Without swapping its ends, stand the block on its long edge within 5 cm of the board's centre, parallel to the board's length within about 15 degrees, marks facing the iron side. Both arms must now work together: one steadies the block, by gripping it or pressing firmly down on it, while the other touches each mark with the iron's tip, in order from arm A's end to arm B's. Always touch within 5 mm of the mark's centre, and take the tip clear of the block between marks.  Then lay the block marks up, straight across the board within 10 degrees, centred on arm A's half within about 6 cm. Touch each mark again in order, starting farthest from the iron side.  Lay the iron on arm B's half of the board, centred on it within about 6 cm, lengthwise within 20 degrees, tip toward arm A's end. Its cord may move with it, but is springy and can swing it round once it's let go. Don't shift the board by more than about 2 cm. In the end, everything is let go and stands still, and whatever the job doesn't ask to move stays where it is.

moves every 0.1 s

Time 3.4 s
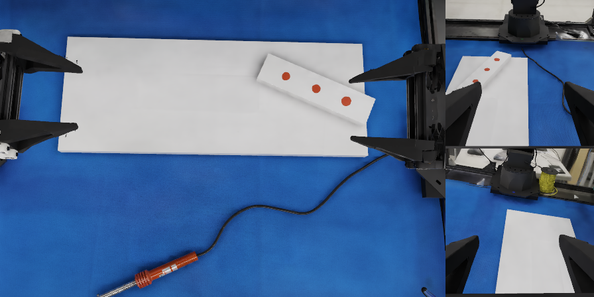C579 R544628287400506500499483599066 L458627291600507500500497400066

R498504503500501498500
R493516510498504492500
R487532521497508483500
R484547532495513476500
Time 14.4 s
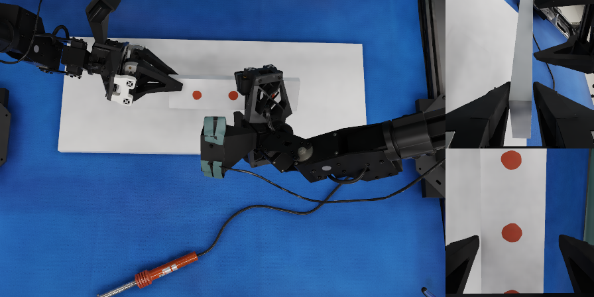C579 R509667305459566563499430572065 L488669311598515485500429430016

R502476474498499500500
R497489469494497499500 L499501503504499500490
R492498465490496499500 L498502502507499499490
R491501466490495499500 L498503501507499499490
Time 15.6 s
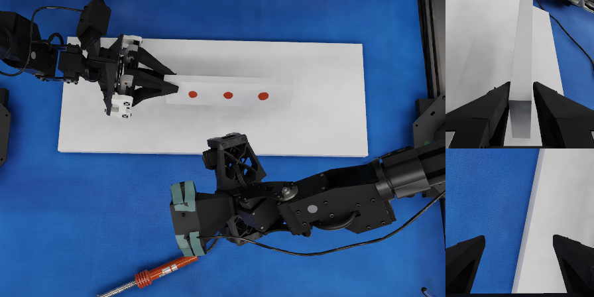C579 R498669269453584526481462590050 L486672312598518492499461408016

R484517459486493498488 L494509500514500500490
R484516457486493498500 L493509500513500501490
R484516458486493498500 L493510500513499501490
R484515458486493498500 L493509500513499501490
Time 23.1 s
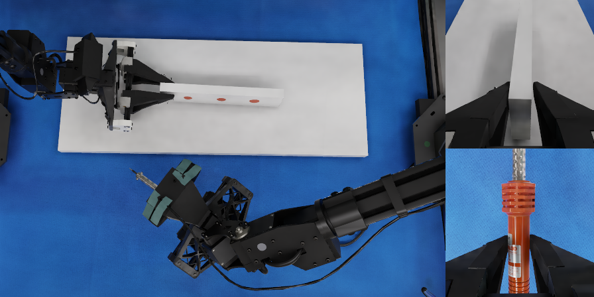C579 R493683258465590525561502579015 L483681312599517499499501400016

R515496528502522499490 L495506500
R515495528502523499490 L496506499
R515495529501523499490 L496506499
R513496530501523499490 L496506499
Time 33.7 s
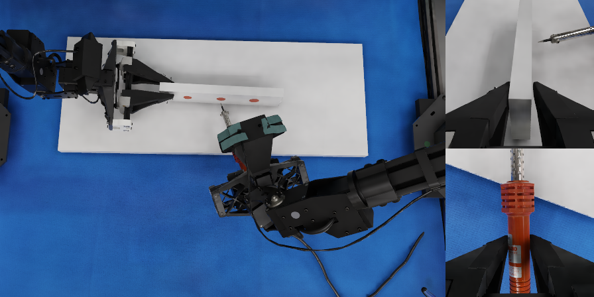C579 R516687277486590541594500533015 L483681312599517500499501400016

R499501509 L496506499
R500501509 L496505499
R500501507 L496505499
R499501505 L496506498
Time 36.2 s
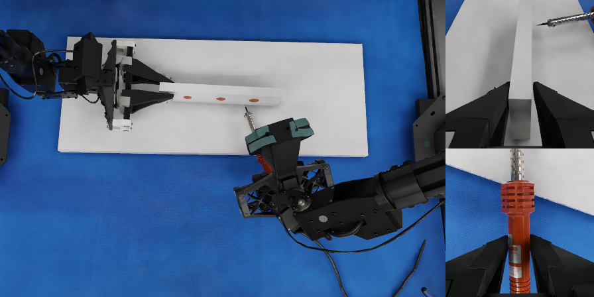C579 R526688276488590542595498531015 L483681312599517500499501400016

R514499493500497501490 L497506499
R512498493499497501490 L497505499
R511498493499497501490 L496506499
R508498496499499501490 L496506499
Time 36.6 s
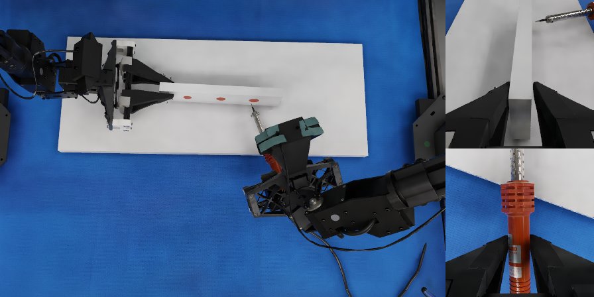C579 R530689277487590542594498533015 L483681312599517500499501400016

R504498498 L497506499
R503498498500500501490 L497506499
R502497498 L497506499
R503497497 L496505499
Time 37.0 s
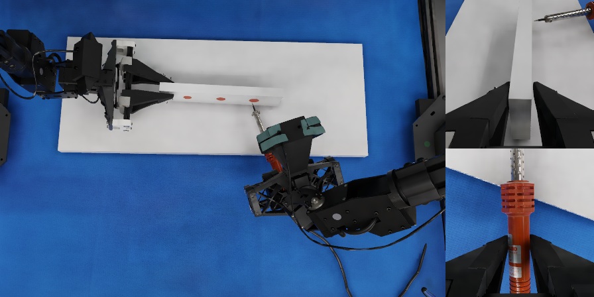C579 R530689277487590542595499533015 L483681312599517500499501400016

R502498496 L496506498
R502497496 L497506499
R503498496 L497506499
R502498496 L497506499
R502499496 L497506499
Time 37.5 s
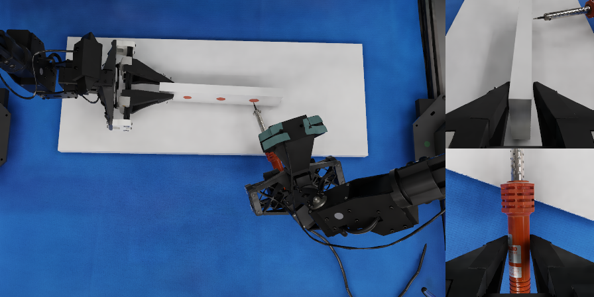C579 R530688277486590542595499532015 L483681312599517500499501400016

R501499497 L497505499
R501500498 L496505499
L497506499
L497505499
L497505499
L497506499
L497506499
R500500501 L496506499
R500500502 L496505499
R500500504500502500490 L496506499
R499500506 L497506499
R499500506 L497506499
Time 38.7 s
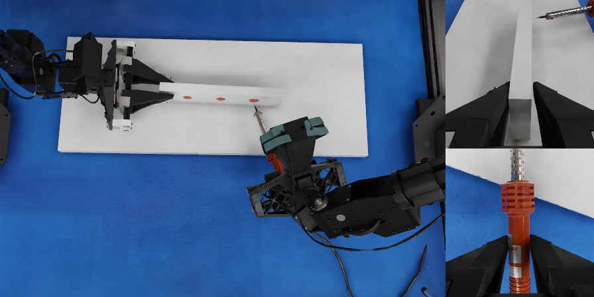C579 R530688277486590542595499532015 L483681312599517500499501400016

R499500506 L497506499
R499500504 L497505499
R499500503 L496505499
R499500503 L497506499
R498499503 L497506499
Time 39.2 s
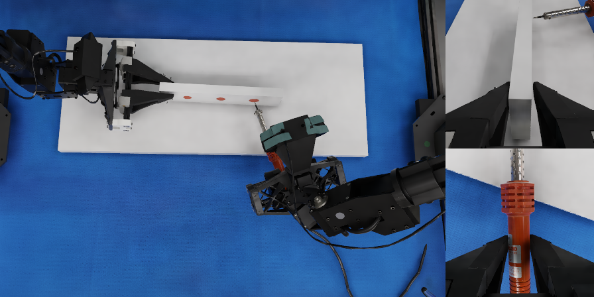C579 R530688277487590542595499532015 L483681312599517500499501400016

R499500502 L496505499
L497505499
L497506499
L497506499
L497506499
L497506499
L496506499
L497506499
R499500495 L497506499
R499500489 L497506499
R498498479 L497501499
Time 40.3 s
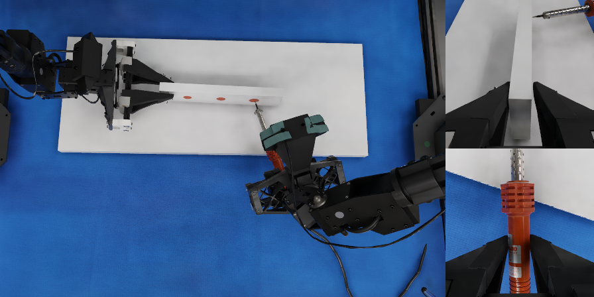C579 R530688277487590542595500530015 L483681312598517500499501400016

R498498471 L497496499
R501495474499497499490 L496489498498497501490
R503491482498495498490 L497482497498494499490
R507486493497492496490 L498482495497488496490
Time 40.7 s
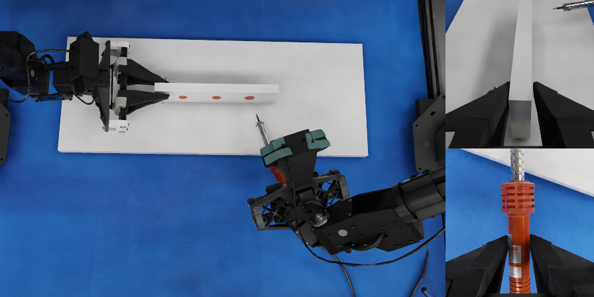C579 R531686271488591541594498533015 L481680312597522505505498400016

R509480497495489496490 L500484493497483493490
R512479501494488496490 L499487491496480491490
R515481504494488495490 L499488491496479490490
R515482505494488495490 L497491493496477491490
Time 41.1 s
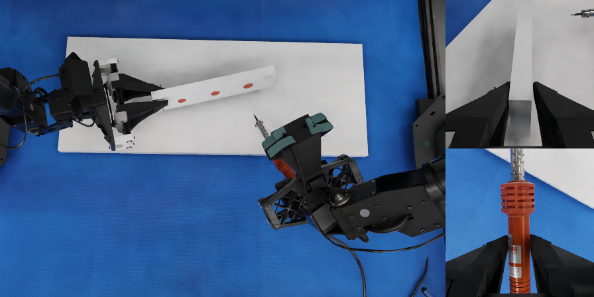C579 R534678272487594532588496548015 L480678308595517526528491404016

R515481505494487495490 L496492494496477492490
R514481507495487494490 L497492494496477491490
R514482507495488494490 L500491493496477490490
R513483507494488494490 L499491493495476490490
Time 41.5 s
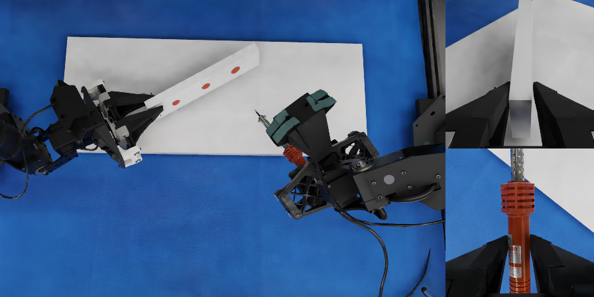C579 R539671276489596524579494562015 L477678305585513551553484416016

R513484507494488494490 L499492491495476490490
R511486508494487494490 L498493491495477491490
R511489509494487494490 L498494490495477492490
R510492509494487494490 L498493490496477492490
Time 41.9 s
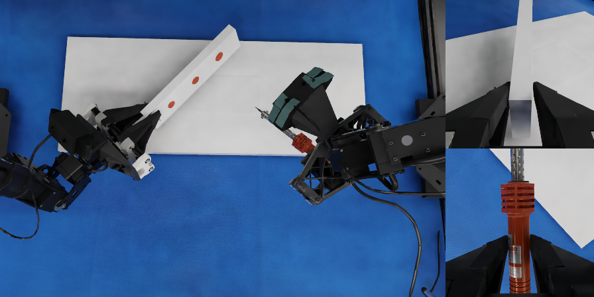C579 R542665280492598516567493574015 L475678302568512572572474436016

R509493509494488494490 L498493489496477491490
R506494510494488494490 L498493488496478492490
R502493512494487494490 L498493487496478492490
R491492517493487495490 L497496487496478493490
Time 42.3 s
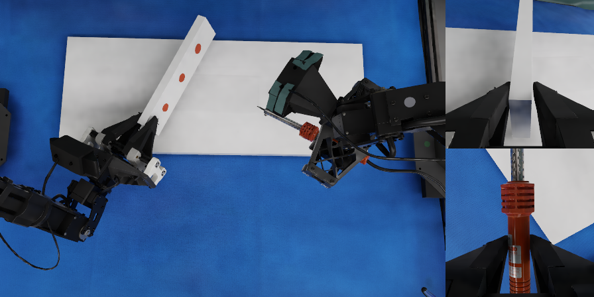C579 R545663286498600509553494585015 L473678299547513587585465460016

R481489521493488496490 L497499487496478493490
R473491525494488495490 L497503488496478493490
R470493525494488495490 L499505488496478493490
R477495515495492497490 L501502491497485494490
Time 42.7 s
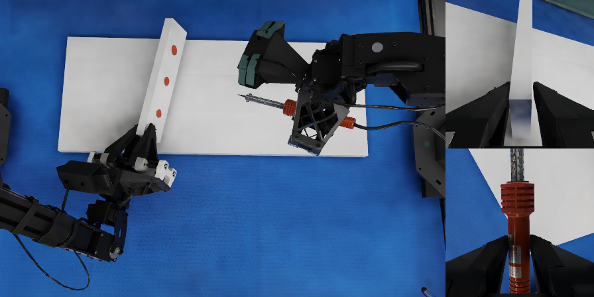C579 R538660296503600502540496592015 L471681296524515596589458484016

R476496515496493497490 L501502493497487495490
R471495518495491497490 L502505495496486495490
R476497512496494498490 L502504497497489496490
R475498512497497499490 L502504498497493498490
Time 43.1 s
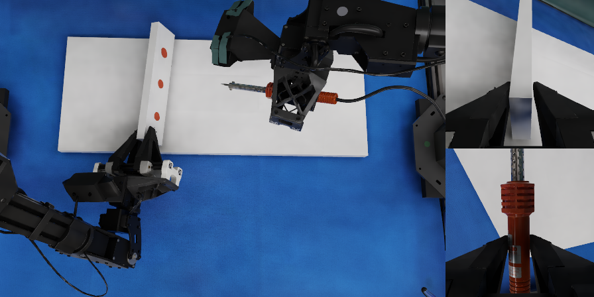C579 R531659303507600499533499594015 L471681295512515598589454496016

R470499511498497500490 L502505499497495498490
R464499513498497501490 L503505499497496499490
R463500514 L503504499497498499490
R464499514 L502504499497498500490
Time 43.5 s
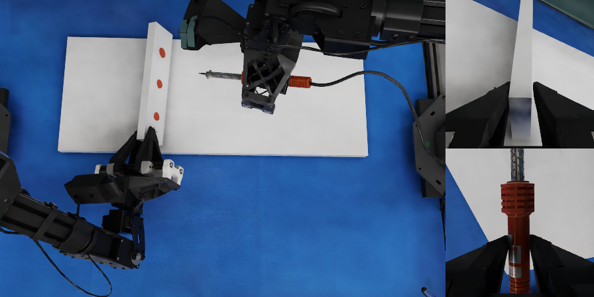C579 R521659309508600498531499595015 L471681295510515598588453499016

R463499512 L501505499497499500490
R463499512 L492505499
R463499512 L483505499
R464499513 L472501497497499501540
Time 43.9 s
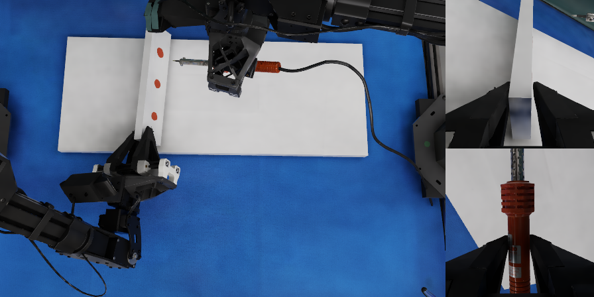C579 R510659315508600498531500595015 L468682295510517598587451500020

R464498513 L464497495498499502540
R465501513 L470481488496501499540
R468503510 L480470483494504496523
R476502506 L488473485494504496509
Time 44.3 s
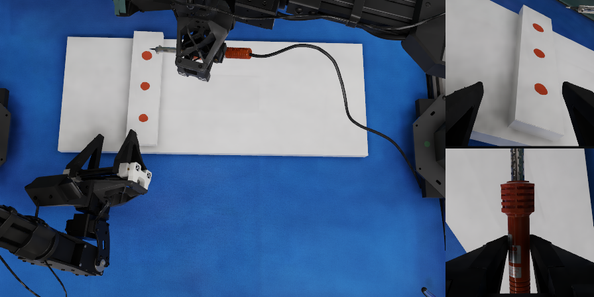C579 R500661320509600497531500595015 L458679291511522597588452501064

R483505502 L492476487495504496500
R488506499 L494478490495504497500
R489507498 L495479489495504497500
R489506498 L496482491495503498500
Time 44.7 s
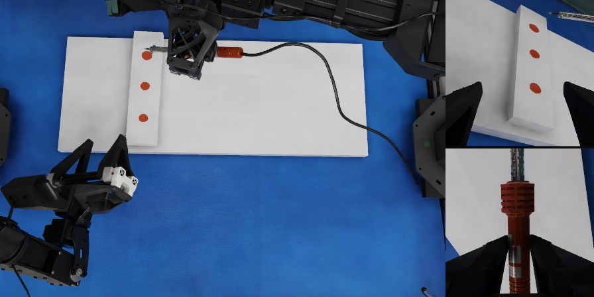C579 R498665322509600497531500595015 L456673288516528595586449501065

R490503497 L497484492496503498500
R491502497 L498487494497502498500
R492501497 L499488493497502498500
R492501496 L499488493498503498500
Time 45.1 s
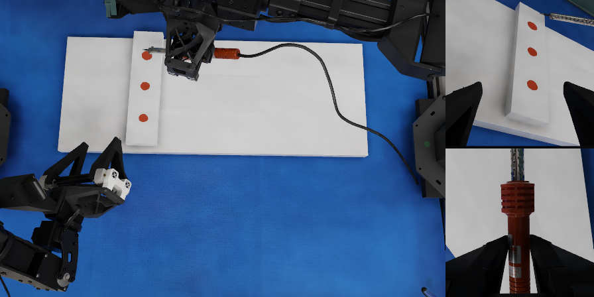C579 R497667322509600497531500595015 L454670286518531593585447501065

R493503495 L499487494497503498500
R495503495 L498488494498502499500
R495501495 L499491496
R496501494 L500493497
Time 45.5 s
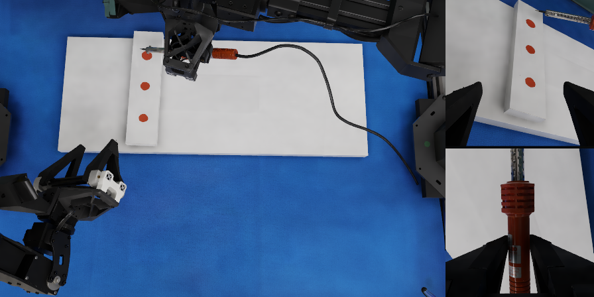C579 R496667322508600497531500595015 L454669285520533592585447501065

R497501494 L501493498
R497500494 L501493498
R497501494 L501493498
R497500494 L501493498
R498500496 L501495498
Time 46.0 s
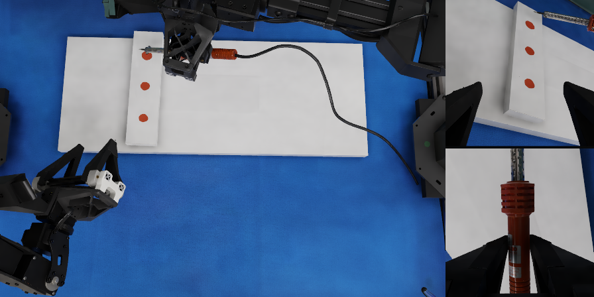C579 R496667322507600497531500595015 L454668285520533592585447501065

R499501496 L502497498
R499500497 L501498499
R499499497
hold
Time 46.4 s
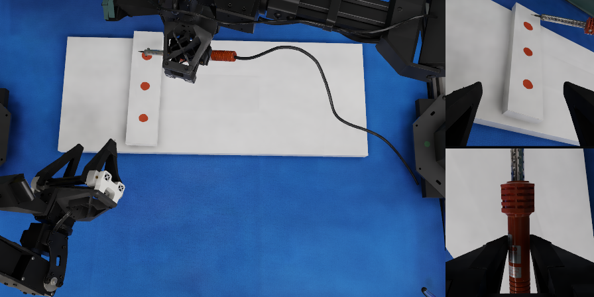C579 R495668321507600497530501595015 L454667285520533592585447501065

hold
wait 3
R504502502
R507505503
R509505504
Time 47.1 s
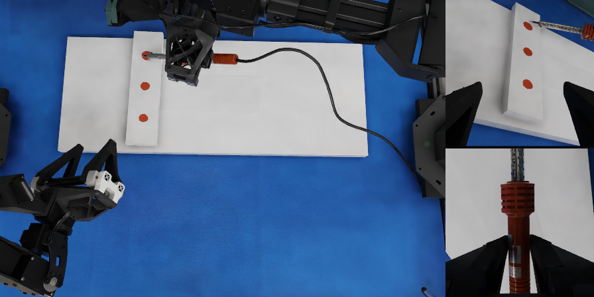C579 R497671321509600496530501595015 L454667285520533592585447500065

R508499505
R506493505
R505494506
R504496506
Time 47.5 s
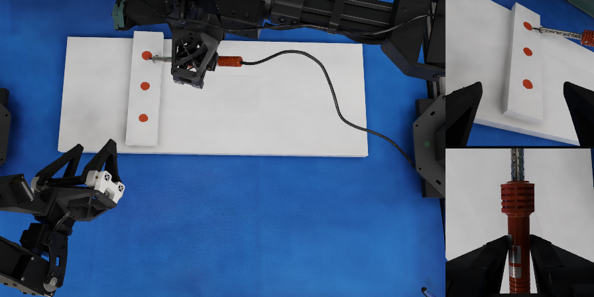C579 R498673321509600496529501596015 L454667285520533592585447500065

R504499506
R503496506
R503494506
R502493506
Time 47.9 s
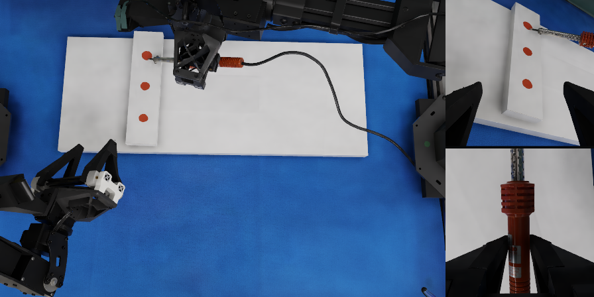C579 R499674321508600497529501596015 L454667285520533592585447500065

R502493506
R502493505
R502493505
R502494504
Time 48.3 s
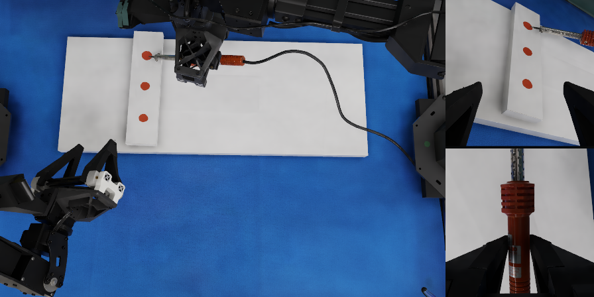C579 R499673322508600497530501595015 L454667285520533592585447500065

R500494502
R499497501
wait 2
R499502500
R498505500
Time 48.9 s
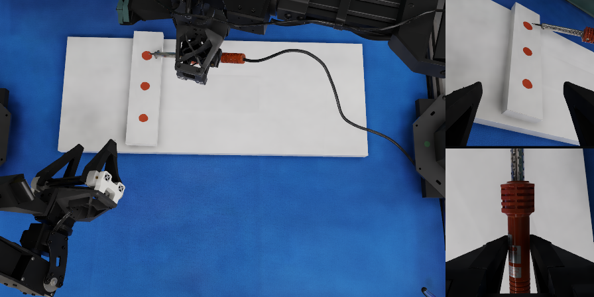C579 R499672323507600497530501595015 L454667285520533592585447500065

R498508499
R499510499
R500509499
R501508499
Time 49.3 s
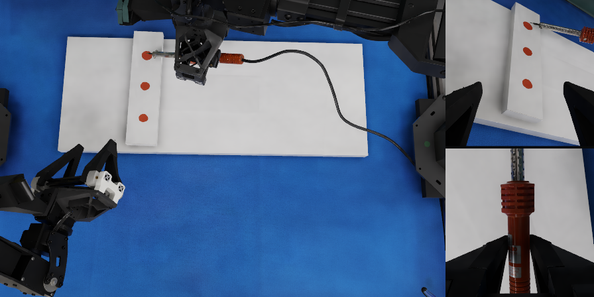C579 R499673323506600497530501595015 L454667285520533592585447500065

R501507499
R501506499
R501506499
R501506499
R500505499
R500505499
R500504499
R500504500
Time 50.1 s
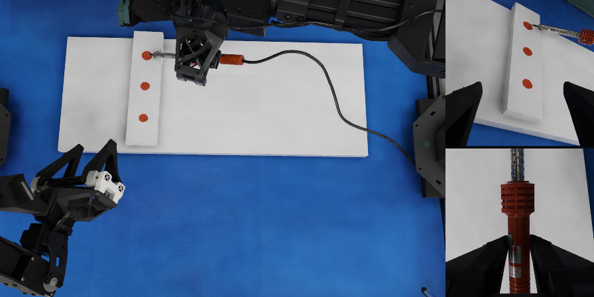C579 R499674323506600497530501595015 L454667285520533592585447500065

R501504500
R501502500
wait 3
R500492500
R500484500
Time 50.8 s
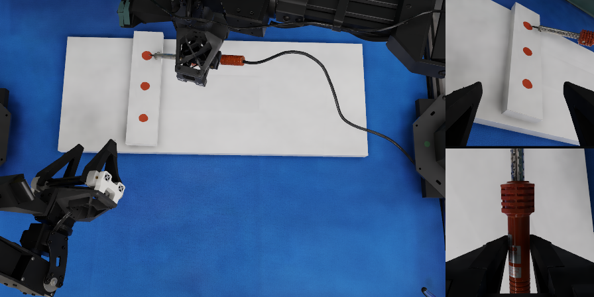C579 R499674323508600497530501595015 L454667285520533592585447500065

R499478496
R496473492
R495477481
R494480473502500503490
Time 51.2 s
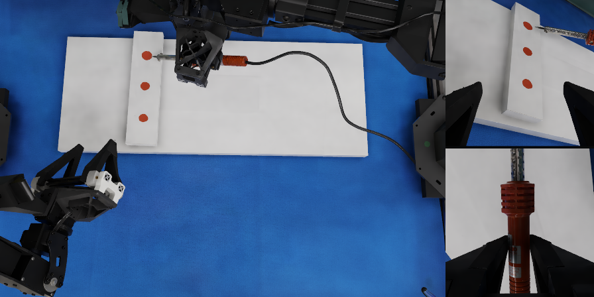C579 R500671320510599496531501595015 L454667285520533592585447500065

R494481475502499504490
R496486477501499503490
R498491482
R498493484
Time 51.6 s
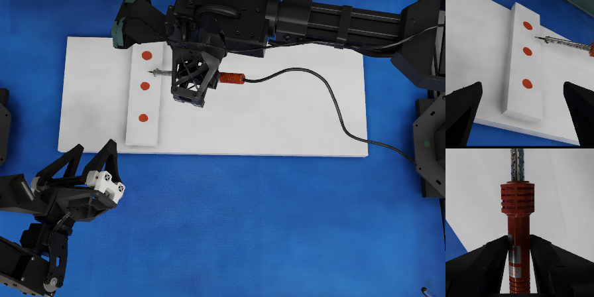C579 R499670313510599497531500595015 L454667285520533592585447500065

R498493485501500503490
R498491488501500503490
R498493491500500503490
R498494494500500503490
